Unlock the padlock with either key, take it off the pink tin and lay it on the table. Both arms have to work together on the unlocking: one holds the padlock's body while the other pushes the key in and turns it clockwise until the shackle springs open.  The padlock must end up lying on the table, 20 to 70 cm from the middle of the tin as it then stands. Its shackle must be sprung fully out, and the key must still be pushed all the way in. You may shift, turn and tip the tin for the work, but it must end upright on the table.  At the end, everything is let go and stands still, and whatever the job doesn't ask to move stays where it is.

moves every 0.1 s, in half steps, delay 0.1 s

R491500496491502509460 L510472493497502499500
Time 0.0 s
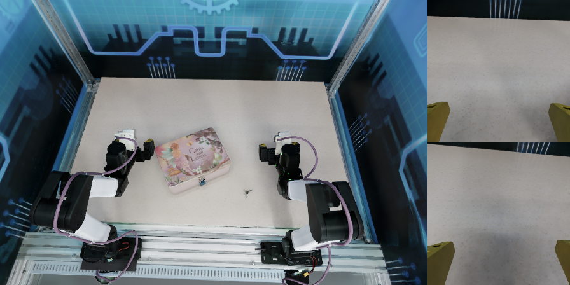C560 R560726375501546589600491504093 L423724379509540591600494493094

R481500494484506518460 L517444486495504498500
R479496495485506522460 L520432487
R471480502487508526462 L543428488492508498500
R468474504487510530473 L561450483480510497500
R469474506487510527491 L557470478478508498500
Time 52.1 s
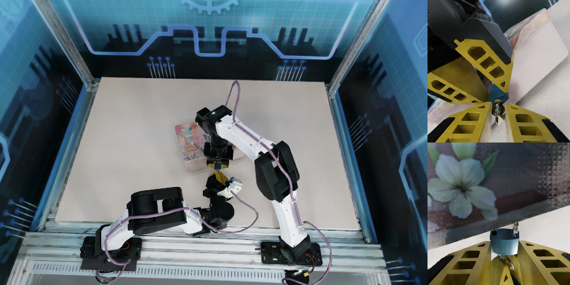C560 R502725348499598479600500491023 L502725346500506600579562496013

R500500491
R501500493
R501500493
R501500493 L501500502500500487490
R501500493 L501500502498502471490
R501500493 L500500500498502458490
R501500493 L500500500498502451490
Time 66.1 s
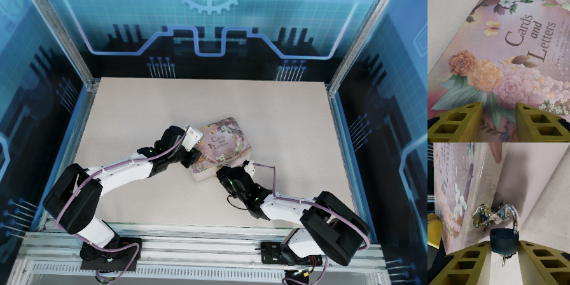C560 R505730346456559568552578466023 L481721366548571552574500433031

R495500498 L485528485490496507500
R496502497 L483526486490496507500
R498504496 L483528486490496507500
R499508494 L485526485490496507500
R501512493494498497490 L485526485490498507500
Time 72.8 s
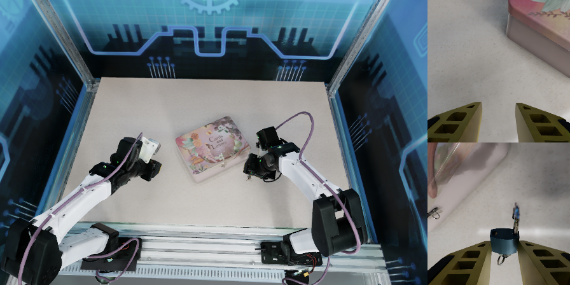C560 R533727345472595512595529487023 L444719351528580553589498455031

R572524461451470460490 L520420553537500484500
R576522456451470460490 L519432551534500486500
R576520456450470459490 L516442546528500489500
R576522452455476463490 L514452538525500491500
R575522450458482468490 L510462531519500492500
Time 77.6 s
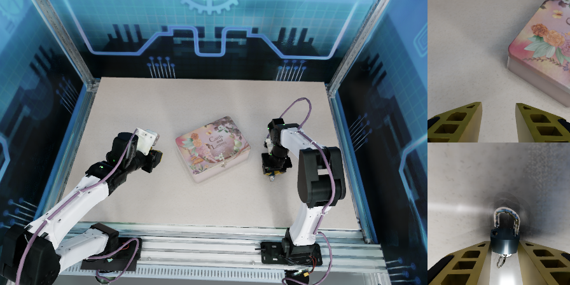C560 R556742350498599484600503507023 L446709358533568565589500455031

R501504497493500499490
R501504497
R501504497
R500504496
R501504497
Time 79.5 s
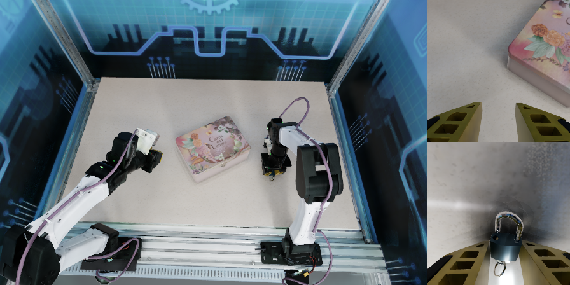C560 R556743350499598482600503507025 L446709358533568565589500455031

R497492495
R497492495
R498492496498500501515
R498492496498500501515
R499492498501500502508
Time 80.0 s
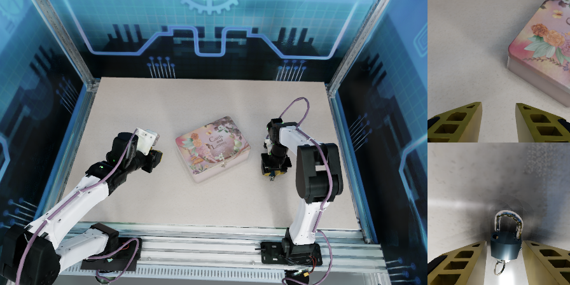C560 R556743349499598481600503507039 L446709358533568565589500455031

R498494501
R499494503
R500494504
R499480503
R498464501
R501452488507500501500
R500446479512502501500
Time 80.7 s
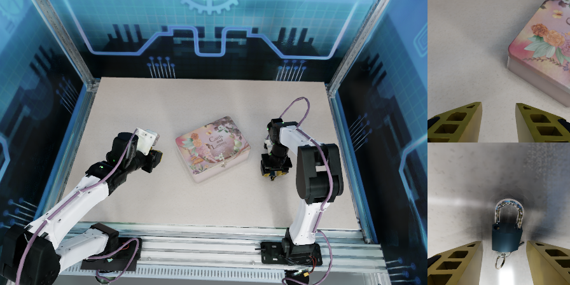C560 R556741348499598480600503508039 L446709358533568565589500455031

R501450456515502499500
R502466433512502498500
R502482433510502497500
R501490447510504497500
R499496460510504497500
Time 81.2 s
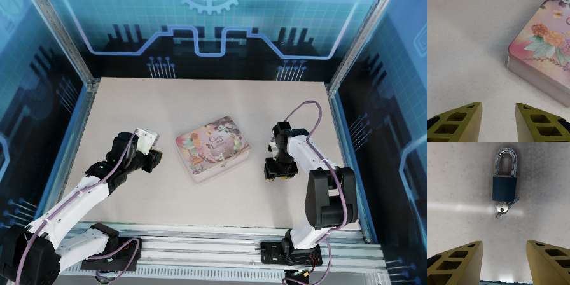C560 R557732340498600490600503508039 L446709358533568565589500455031

R498500467510504497500
R497500477510504497500
R498500483510504497500
R498502488509504495500
R498504488509504495500
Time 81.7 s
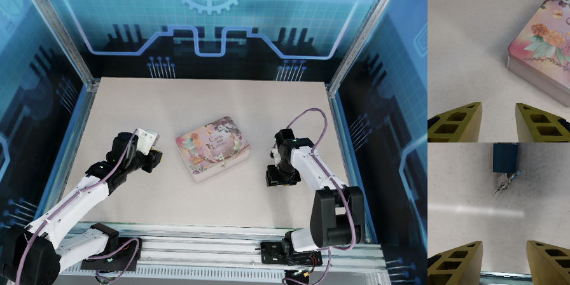C560 R557729333498600495600502507039 L446709358533568565589500455031

R498504488509504495500
R500504487509504495500
R501506493507504496500
R499508498505504497500
R499510503504502495500
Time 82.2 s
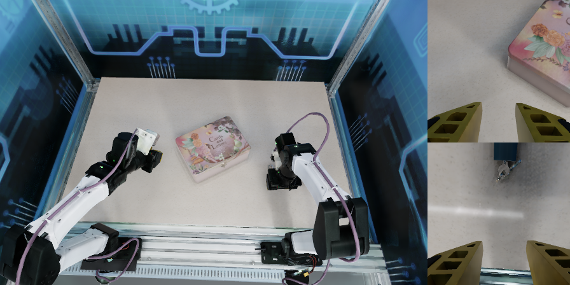C560 R557728330498600497600502507039 L446709358533568565589500455031

R499510503504502495500
R499510503504502495500
R499510503503504496500
R500508504505504497500
R500504509506502499500
R499502507
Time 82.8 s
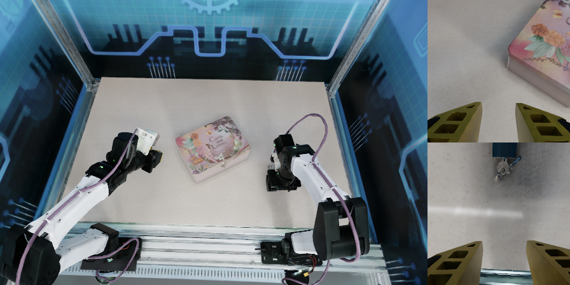C560 R557730329500600497600500506039 L446709358533568565589500455031

R499498507
hold
hold
hold
hold
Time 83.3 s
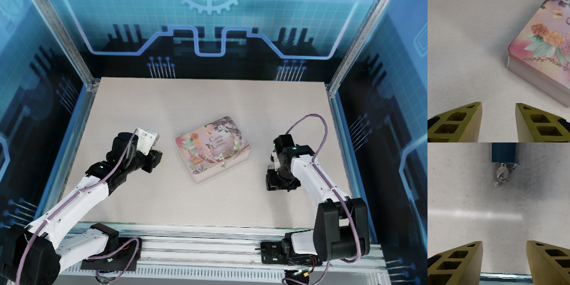C560 R557730330500600499600500506039 L446709358533568565589500455031

hold
hold
hold
hold
hold
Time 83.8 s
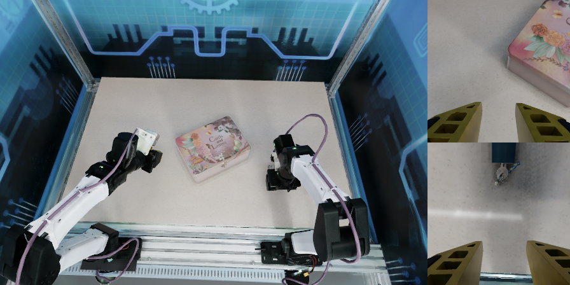C560 R557730330500600499600500506039 L446709358533568565589500455031

hold
hold
hold
hold
hold
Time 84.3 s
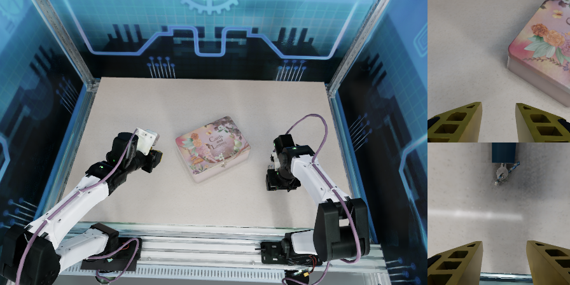C560 R557730330500600499600500506039 L446709358533568565589500455031

done
